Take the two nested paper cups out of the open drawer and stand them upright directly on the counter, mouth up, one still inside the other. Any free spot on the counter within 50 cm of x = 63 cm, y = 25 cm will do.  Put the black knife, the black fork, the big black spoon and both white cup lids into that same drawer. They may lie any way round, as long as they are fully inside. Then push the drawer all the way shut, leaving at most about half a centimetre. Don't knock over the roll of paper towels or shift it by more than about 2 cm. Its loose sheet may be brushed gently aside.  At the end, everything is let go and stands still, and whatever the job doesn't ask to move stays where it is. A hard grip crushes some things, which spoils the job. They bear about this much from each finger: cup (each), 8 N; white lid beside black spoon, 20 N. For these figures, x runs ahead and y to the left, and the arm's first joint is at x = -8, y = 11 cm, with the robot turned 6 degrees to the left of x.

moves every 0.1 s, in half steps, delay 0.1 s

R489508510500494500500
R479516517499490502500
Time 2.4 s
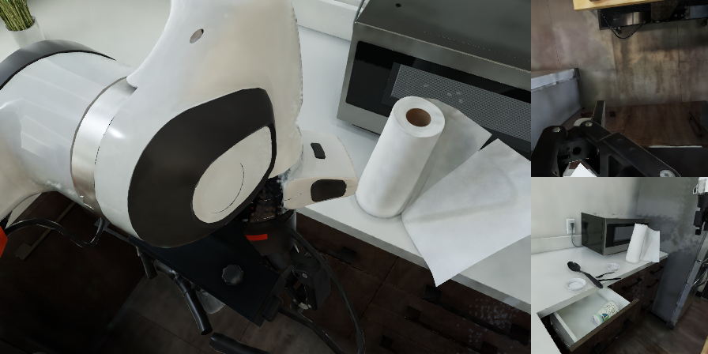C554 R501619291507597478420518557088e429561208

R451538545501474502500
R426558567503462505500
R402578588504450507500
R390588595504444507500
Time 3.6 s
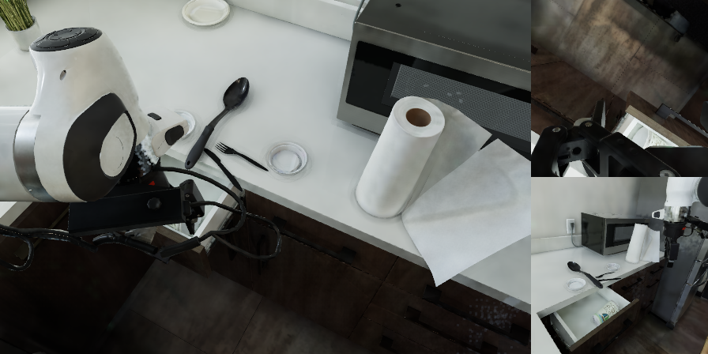C554 R458650328510599489401509488088e439556219

R384590610503438511500
R383588614503438513500
R382586617501438513500
R381586619501438513500
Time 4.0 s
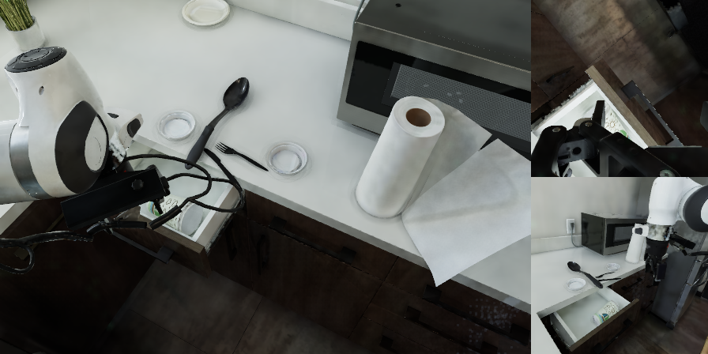C554 R440665342508599494410505457088e443555235

R383588622501438511500
R384588624502438509500
R386588623502438509500
R388586623504440509500
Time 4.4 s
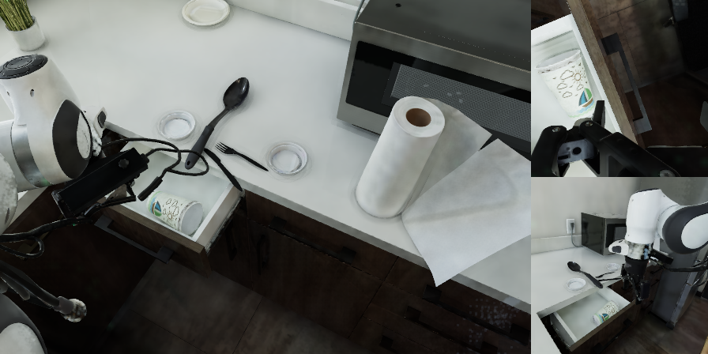C554 R422678357505600497427501432088e444558255

R402576612504448509500
R415566600502454507500
R440546579503466505500
R457530561503474503500
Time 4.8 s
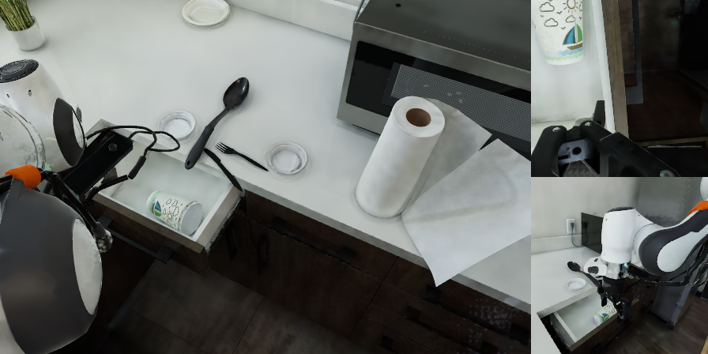C554 R407689370501600498447499415088e444565273

R476514543503484503500
R488502530504490501500
R497494520504494501500
R498492516
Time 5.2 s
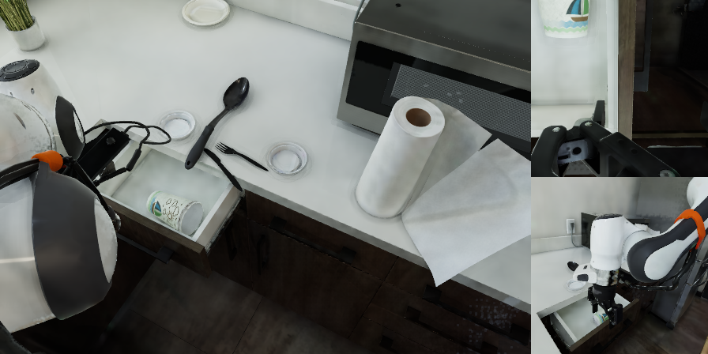C554 R403693375500600498453498412088e444569280

R499494512
R499494510
R500496508
R500498506
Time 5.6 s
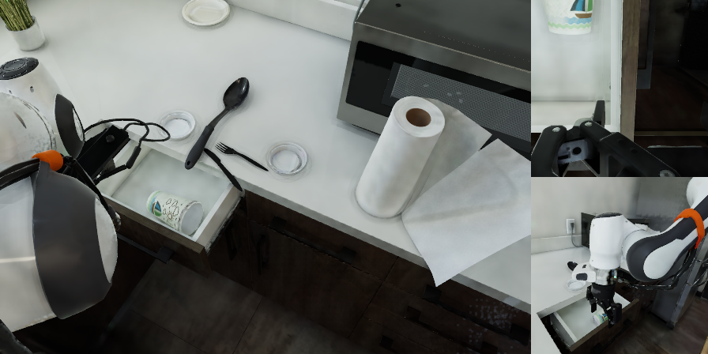C554 R403692376500600499454499411088e444569280

R501500504
hold
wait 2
R501516498
R501530498
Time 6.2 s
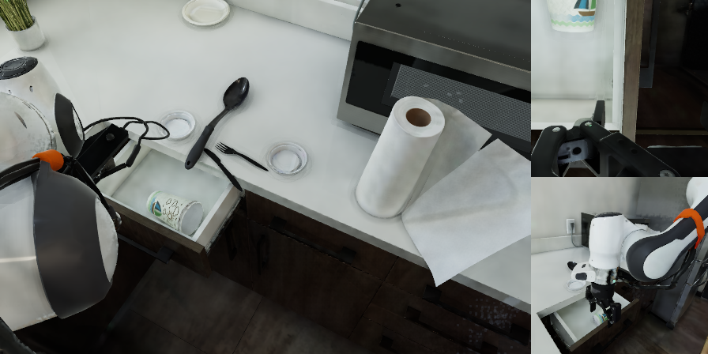C554 R403692377500600500454500411088e444569280

R498568493
R497602489
R498618485
R498624483
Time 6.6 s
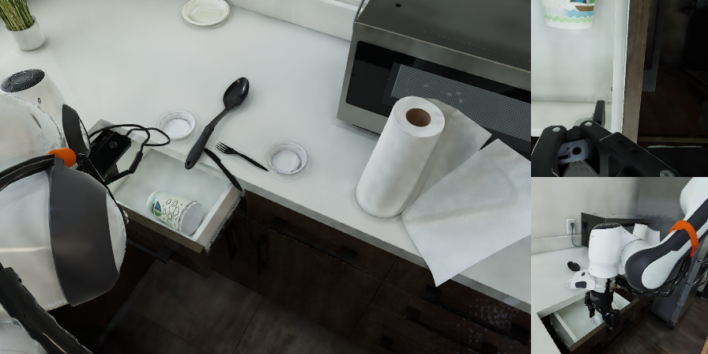C554 R402701377499600500456500410088e444572284

R497596481499506498500
R496568478499506496500
R493534473501506496500
R490514468501506496500
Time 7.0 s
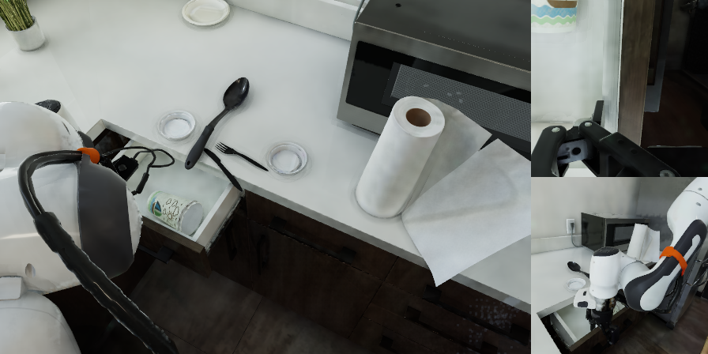C554 R402715375499600499456499410088e444578291

R482514452
R476514436
R466514416
R458512400
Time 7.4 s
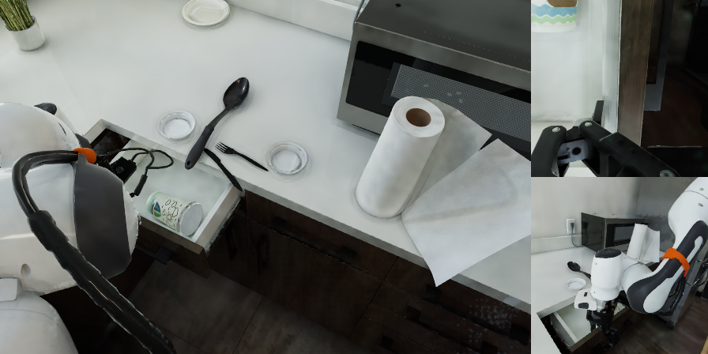C554 R401715374499600501455501411088e444578290

R453512388
R455512382
R461512382497504497500
R500500500500500500500
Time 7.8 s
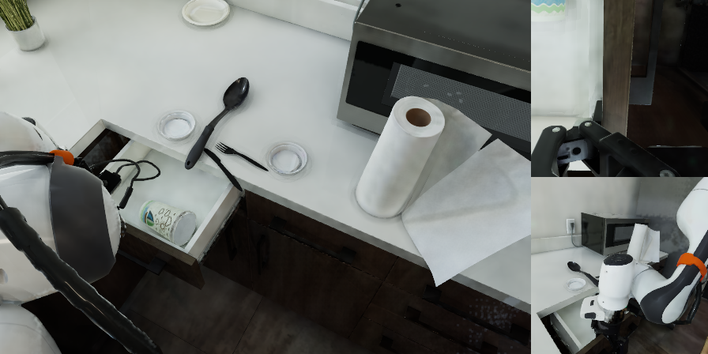C554 R394715366499600502456501410088e441575287

R500500500
R508500517
R510502511
R509502506
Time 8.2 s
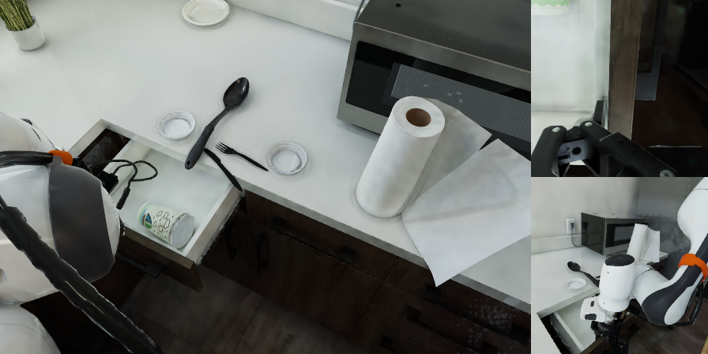C554 R393715367498600503456502410088e441575287

R508502500
R509502498
R507500498
R507500496
R506492493495502497500
R505486489493506494500
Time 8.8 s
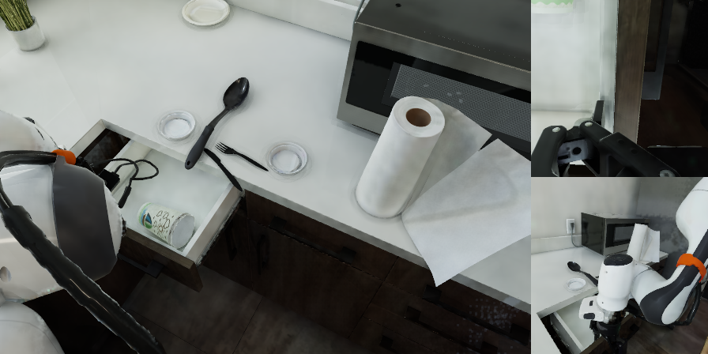C554 R393715367498600502456501410088e441576288

R497484474493506496500
R488484461495506497500
R480486445496506499500
R477486430496506499500
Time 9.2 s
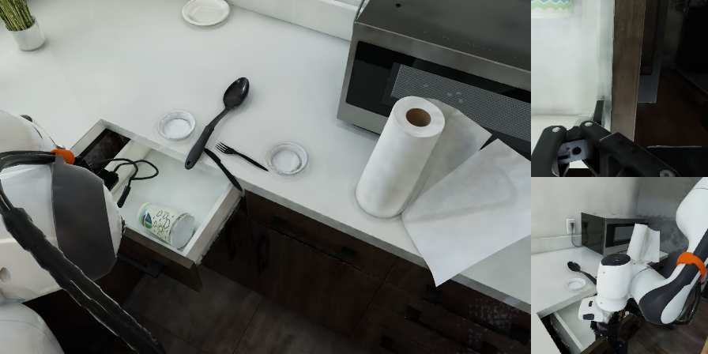C554 R393715366500600500456500410088e441575288

R480486420499506498500
R477484409499508498500
R476484403501508498500
R477484399500506500500
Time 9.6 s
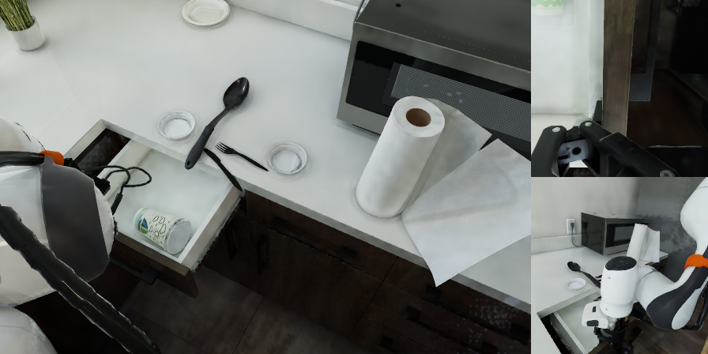C554 R390715360500600499456499410088e440574286

R485484409500506500500
R492484421500508500500
R500470444501508498500
R504454462502508501500
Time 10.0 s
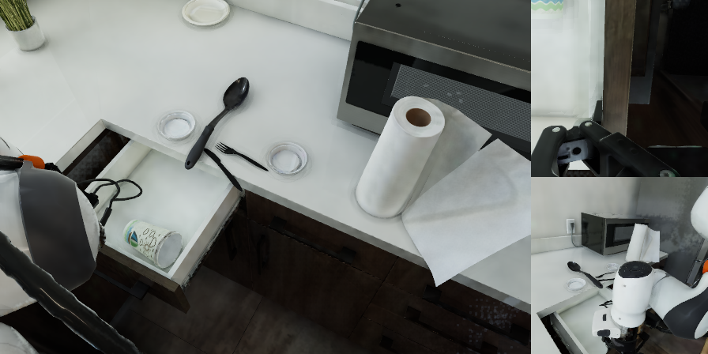C554 R387715352500600498457499410088e439571282

R514432479500508500500
R524414488498508499500
R559426503489510495500
R590444520484512491500
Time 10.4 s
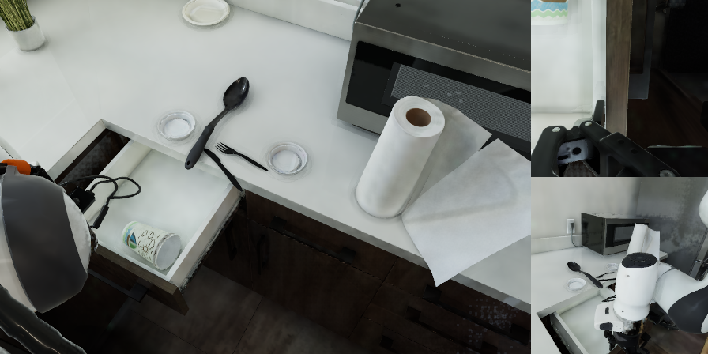C554 R388708351500600498454498411088e440568278

R625468542474514489500
R644486557468516489500
R647508562465518491500
R636526563464518495500
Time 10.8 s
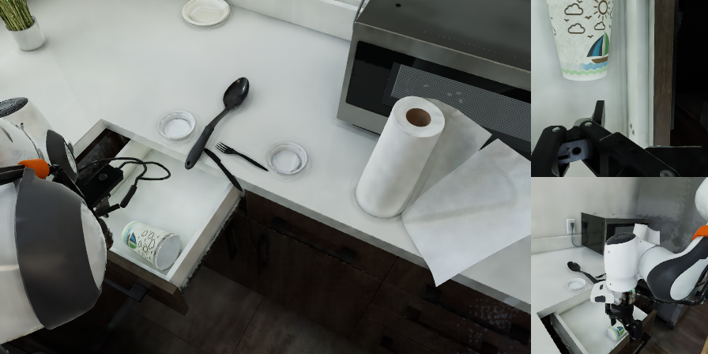C554 R408702357508599486448493415088e444568278

R605552549468516496500
R579568536474512497500
R546564523482508499500
R525552513486504498500
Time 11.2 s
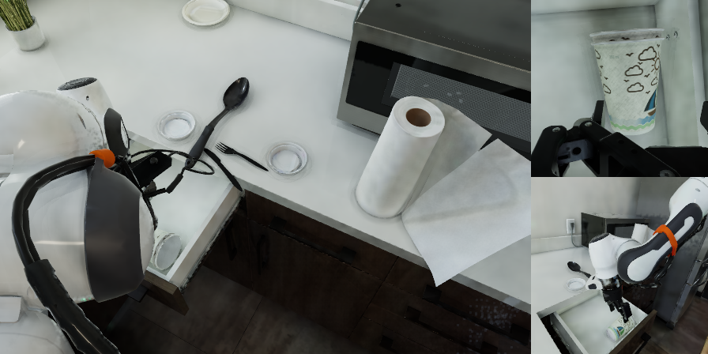C554 R427708364509595472441482421088e449575288

R511526507492502498500
R503508505
R499496504
R499492502
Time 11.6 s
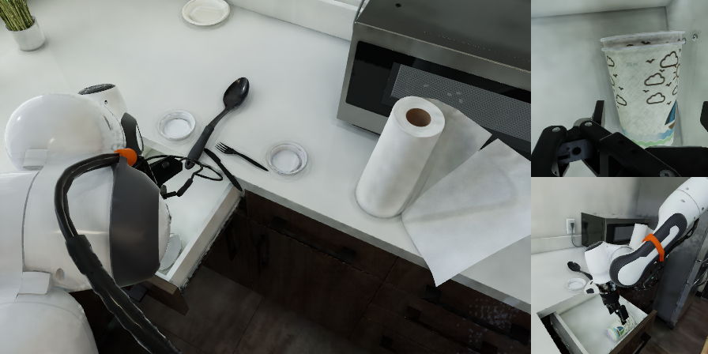C554 R429714365508594467440479423088e450580293

R498492499
R499494498
R499496498
hold
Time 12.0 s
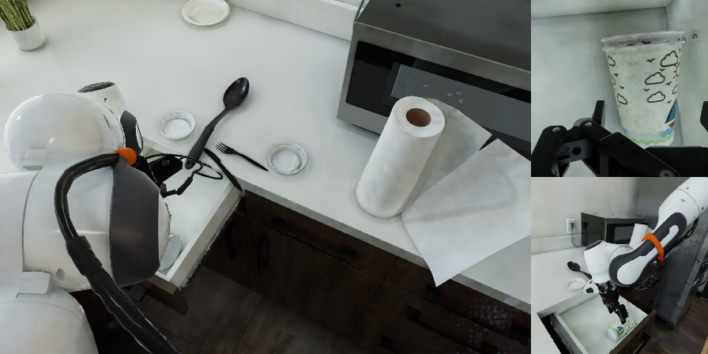C554 R429713365509594467440479423088e450581293

hold
hold
hold
hold
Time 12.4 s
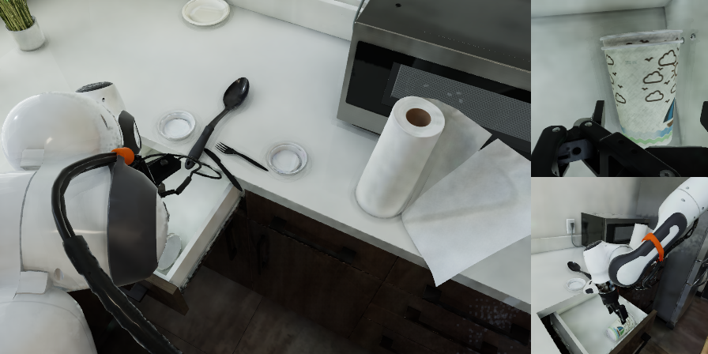C554 R429713365509594467441479422088e450581293

hold
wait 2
R500504500494500492500
R499510502488498484500
R499526502483498477500
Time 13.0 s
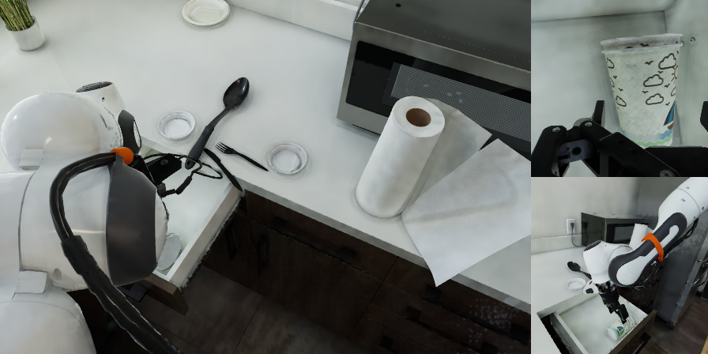C554 R430713365511593466440479423088e449581294

R497544505480496474500
R501566496484498481500
R507582489490500489500
R515584483495502497500
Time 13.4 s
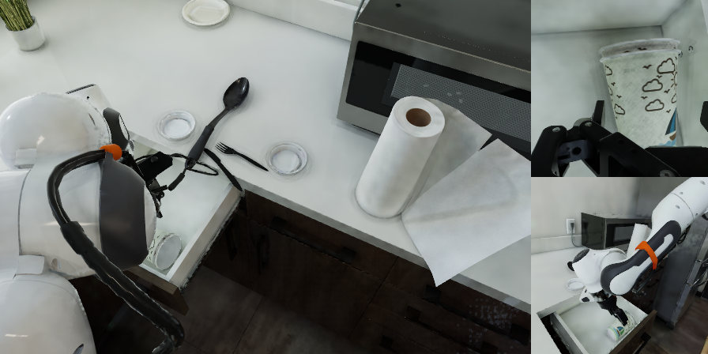C554 R430717363523588459440480423088e445586298

R520578480
R519562499509502498500
R518548511516500494500
R518536519523498492500
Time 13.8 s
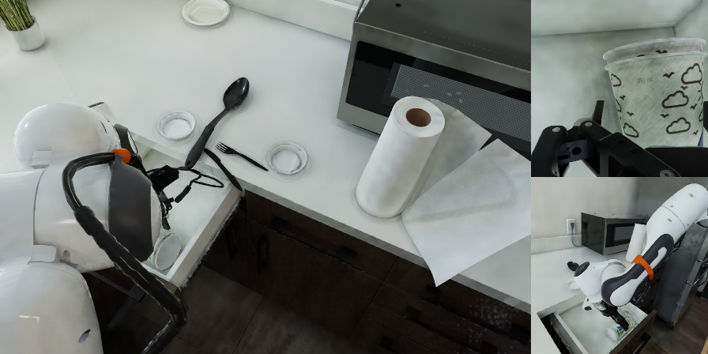C554 R434726361526587457439481423088e445591302

R517528521526496488500
R514524518526496488500
R511518513525496490500
R505512503518498494500
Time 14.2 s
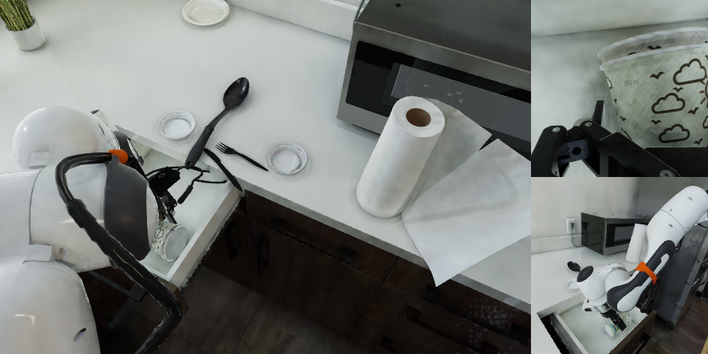C554 R437730366533589468440494421088e444591302

R503504495511500499500
R501500490508500502500
R500500492505500503500
R499500489
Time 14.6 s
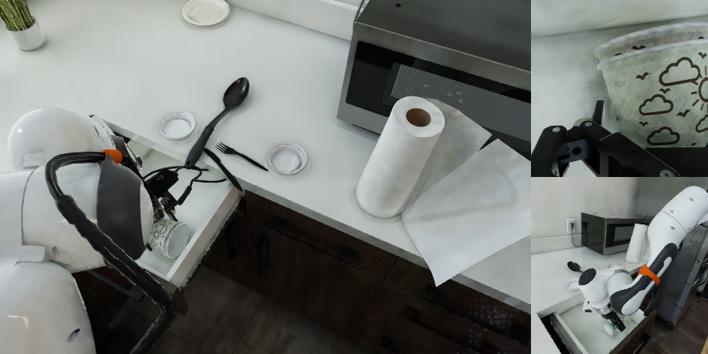C554 R438731367535589472440499420088e443591301

R499502489
R499500489
R500500492
hold
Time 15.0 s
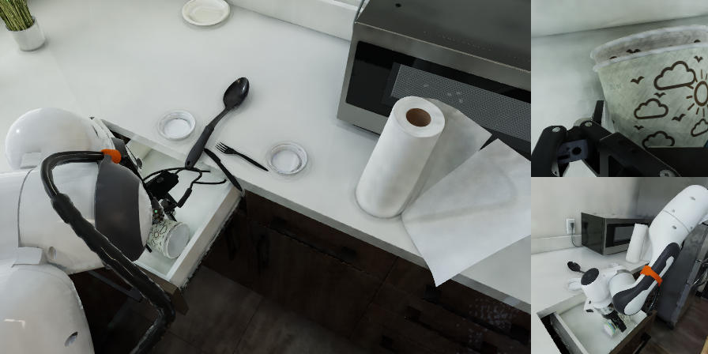C554 R438731366534590473440499420088e443590301

hold
hold
hold
hold
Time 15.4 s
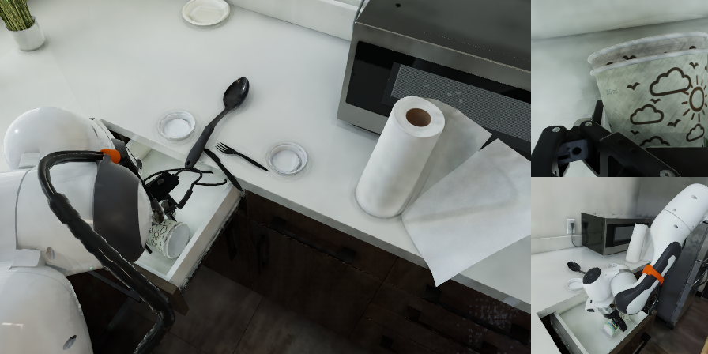C554 R438731365534590474440499420088e443589300

R497502503
R495502503
R495502503
R495502503
R497502503
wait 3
R501502502500496500500
R501500502500492500500
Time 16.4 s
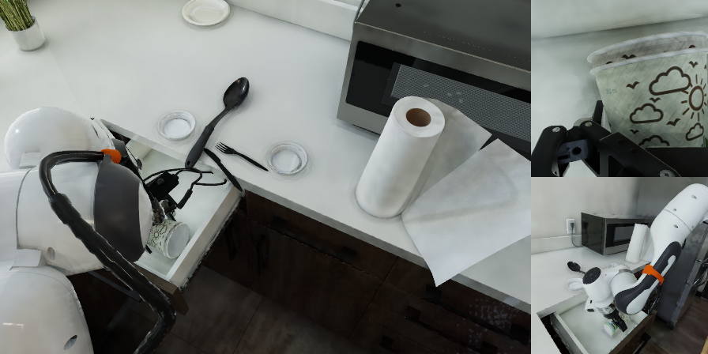C554 R438731365534590474440499420088e443589300

R502500501500486500500
R502500499500482500500
R505500497498478501500
R506500493498478501500
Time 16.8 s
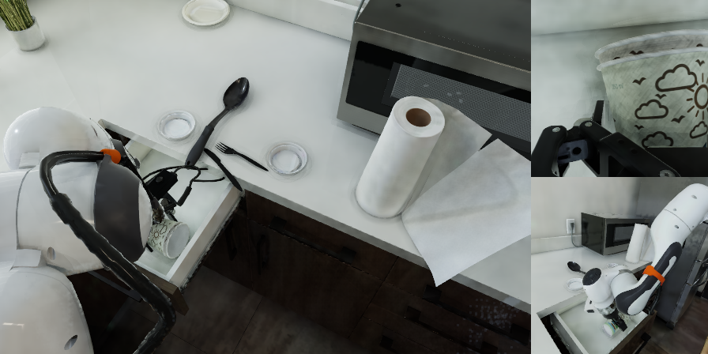C554 R438731367536590476445500417088e443589300

R505500491498480501500
R505498489499480502500
R503496488499486502500
R504494486499490502500
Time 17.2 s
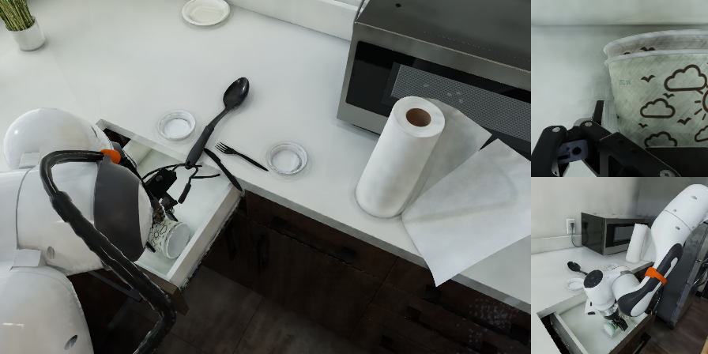C554 R439731367538590479452500412088e443589300

R504494486498494501490
R504494485498494501490
R504494486498494501493
R504494486
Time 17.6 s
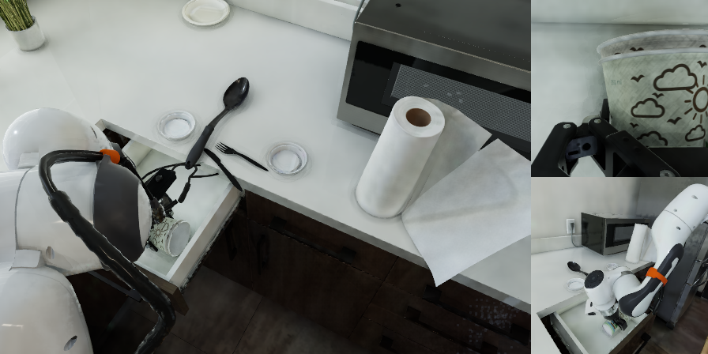C554 R439731367538590480453500411078e443588300

R503494488
R503494490
R503496497
R502496501
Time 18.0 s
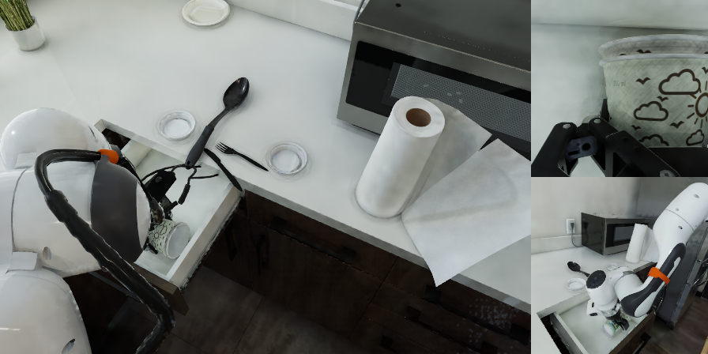C554 R439731365538590480455499411078e443587299

R503498503
hold
hold
hold
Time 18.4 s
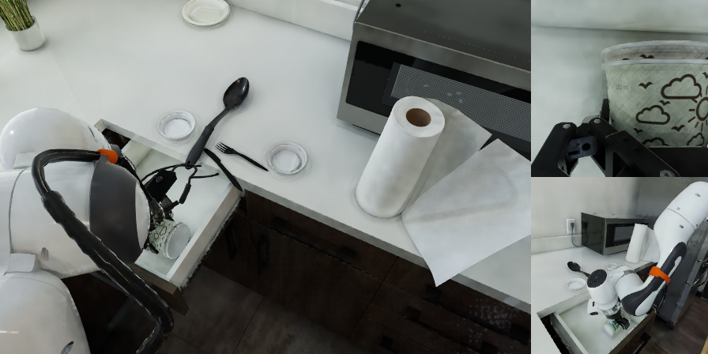C554 R439730365538590480456499410078e443587298

hold
R498502501
R498502501
R498502501
hold
R503502497
R510500494
R515500492
R520498489
R515496490
R511496490
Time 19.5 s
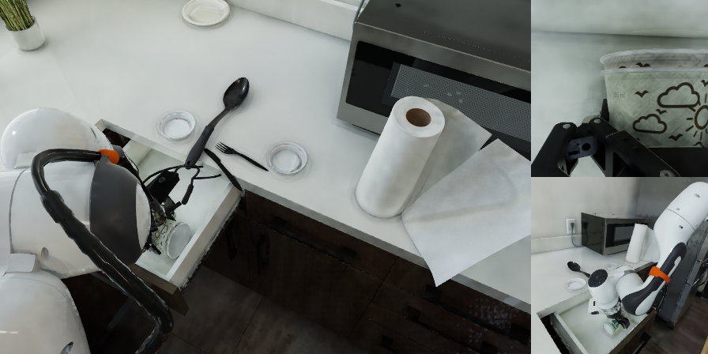C554 R441731365539590480455499411078e444587298

R508492492497500495500
R508486492496500491500
R508480492492500485500
R510474492489500478500
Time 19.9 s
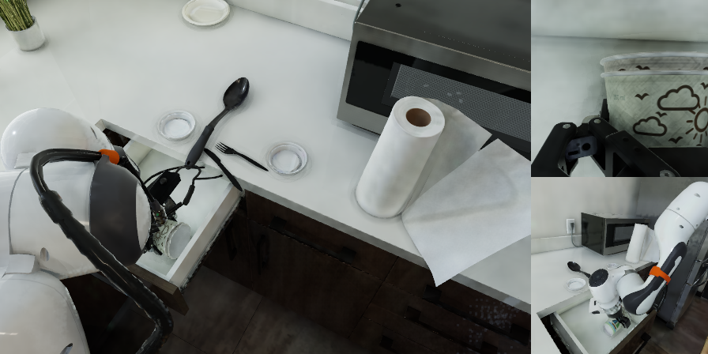C554 R442730364539590479455499411078e443586298

R511470499488500474500
R510470503489500472500
R511470505489500470500
R514474508488502468500
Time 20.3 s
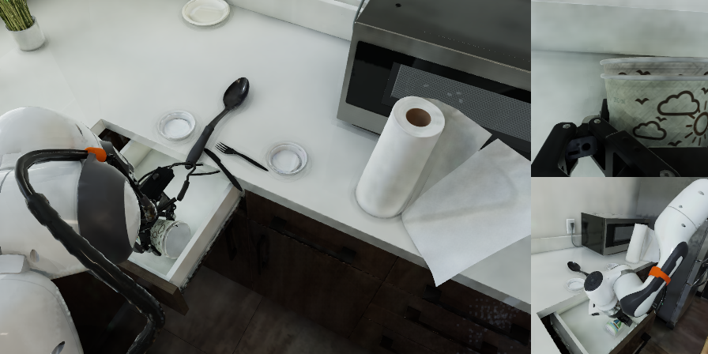C554 R442726362547584474456497410078e441586298

R514470508490502468500
R514468510490502468500
R514458510494502476500
R513448512498504483500
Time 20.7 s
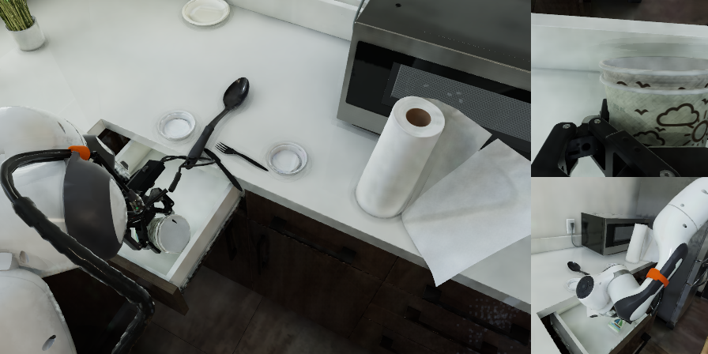C554 R444720361557576470456497410078e437587298

R514440510499502487500
R516430509501502490500
R515408504498492485500
R514388504494484478500
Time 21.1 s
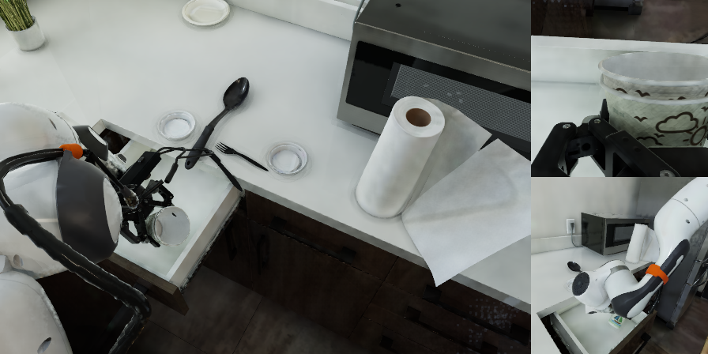C554 R445713362560574469456498410078e436586297

R519372507491472471500
R519362513490466466500
R539366533491458463500
R557374548494454461500
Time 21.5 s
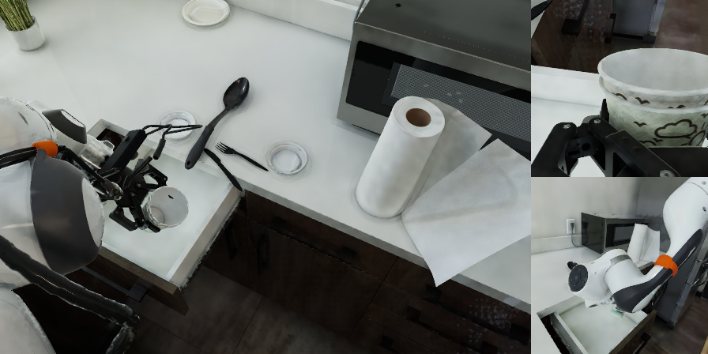C554 R447699364570566474465499406078e435582293

R577386562494450461500
R587394569494450461500
R584404566495454464500
R575412561496456468500
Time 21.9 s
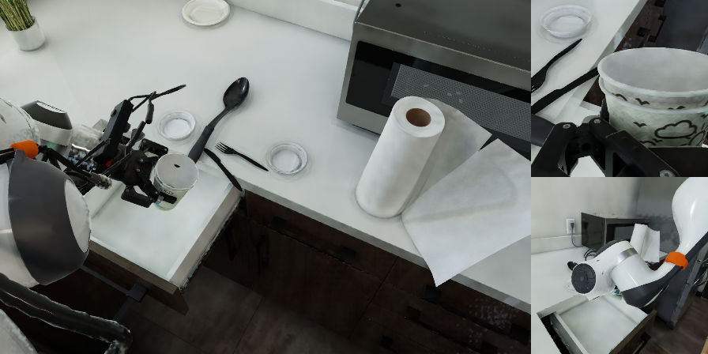C554 R458680375587549494493501400078e434577288

R554434547498466477500
R537450533500474484500
R518468517500484492500
R508480510502490494500
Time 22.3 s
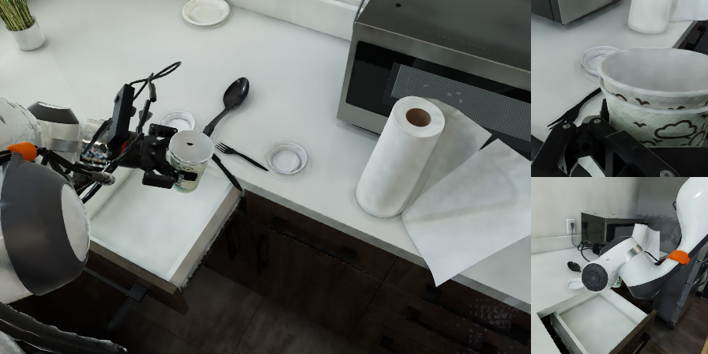C554 R466671382592539508509499400078e435575286

R503486505501492496500
R501490504502494499500
R501490504
R500490506
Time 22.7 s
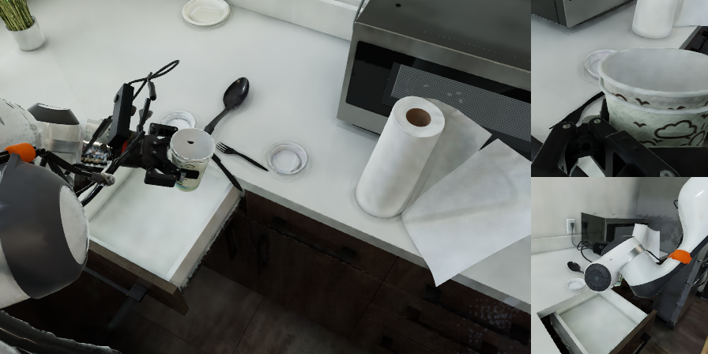C554 R467670383592538510511498401078e436574285

R501490504
R501494502
hold
hold
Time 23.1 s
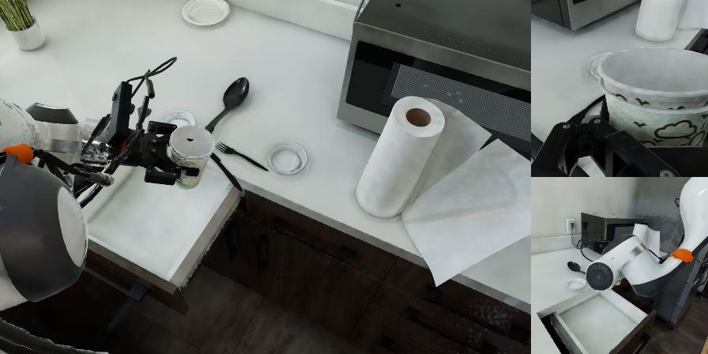C554 R467669383592537511513499401078e436573284

hold
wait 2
R513502512
R525502523501498498500
R557502550501496496500
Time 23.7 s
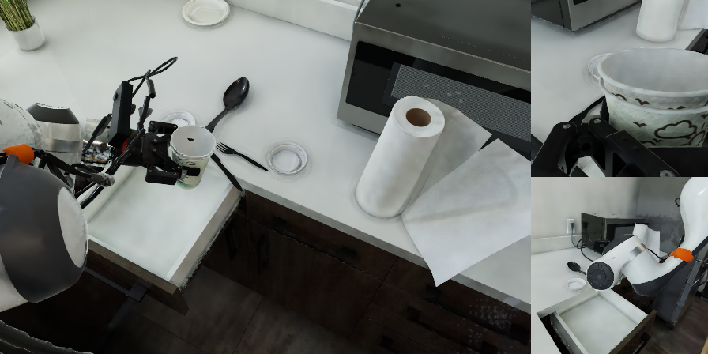C554 R467669383592537512513499401078e436573284

R586502575502494494500
R610504598500492494500
R621508613498492493500
R625512622498492493500
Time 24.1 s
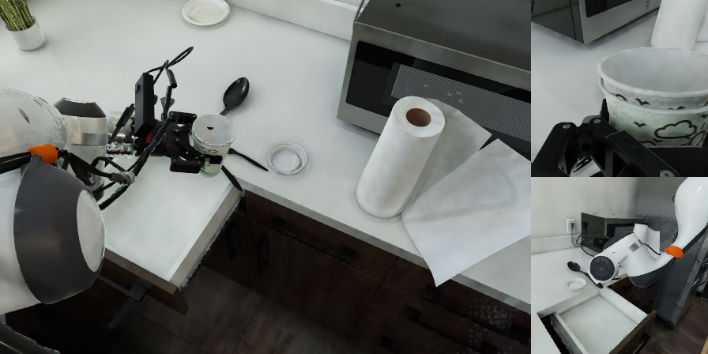C554 R480667392592535517518501402078e440574286

R621512628498492491500
R618514631498492491500
R616514632498490491500
R617514635498490491500
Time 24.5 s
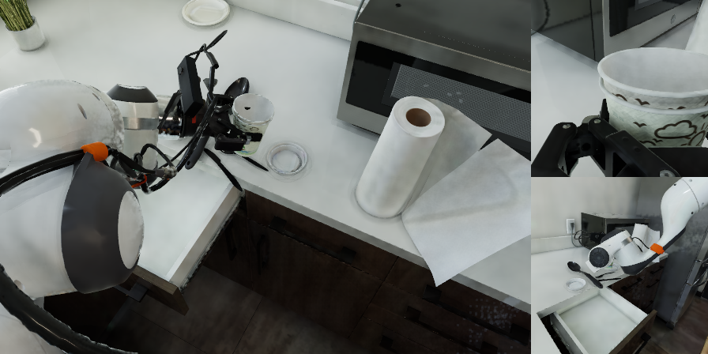C554 R500667407592533522523501403078e446580293

R619512635499490489500
R619512635501492490500
R617514635501492490500
R598522621501492490500
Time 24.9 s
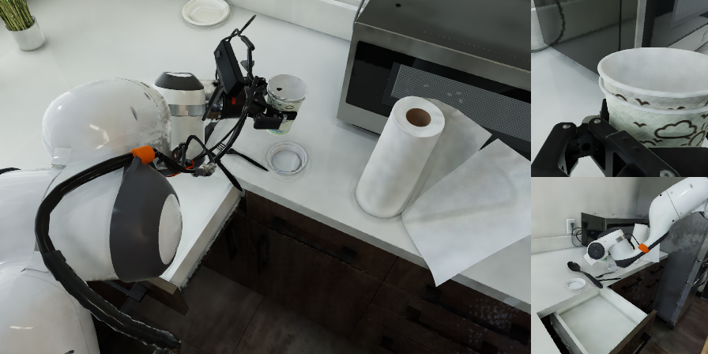C554 R519667423592530527528500404078e453590300

R583530609501492490500
R549546581500494492500
R522560558500496494500
R498556539
